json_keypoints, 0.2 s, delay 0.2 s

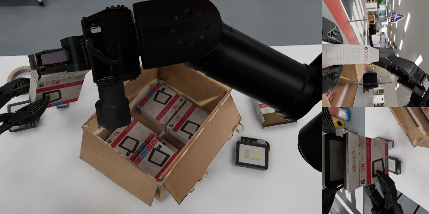R 571 136 329, 50 53 -69, -36 85 39, 90. L 547 196 255, 36 -93 3, -93 -36 -7, 37. Camera 156 -13 838, 48 -7 -88, -14 -99 0
{"right": {"points": [511.1, 72.3, 411.3, 590.6, 88.9, 307.3, 551.1, 182.1, 350.0]}, "left": {"points": [503.3, 307.6, 250.4, 520.2, 185.4, 252.5, 573.3, 206.2, 256.6]}}

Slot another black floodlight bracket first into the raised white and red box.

{"right": {"points": [509.1, 78.1, 398.6, 585.2, 102.3, 297.7, 551.7, 180.7, 333.7]}, "left": {"points": [503.3, 307.7, 250.5, 528.5, 188.7, 253.1, 565.3, 203.2, 255.9]}}
